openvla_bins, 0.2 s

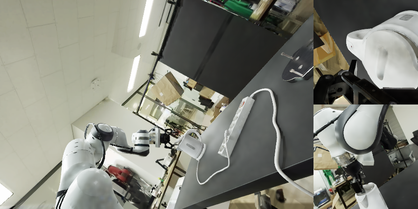R 162 262 1174, 100 2 5, -1 99 -16, 88. Camera 315, -86 -48 13

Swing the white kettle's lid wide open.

128 129 128 128 128 128 255
